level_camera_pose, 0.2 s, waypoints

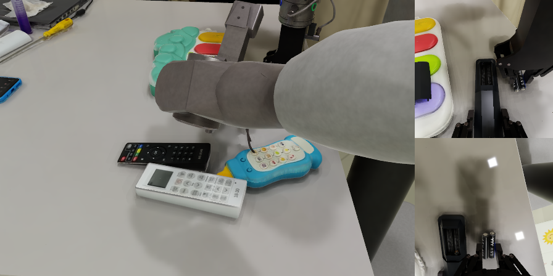R 152 395 625, -1 100 1, 91 1 -41, 19. L 75 404 590, 34 57 75, 91 0 -42, 40. Camera 417, 0 64 77, 100 -1 0
R538599406499600501591501459019 L519601398534557575591500458040

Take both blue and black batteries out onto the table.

R538600406500600501591500459000 L519602397534558574591500459000
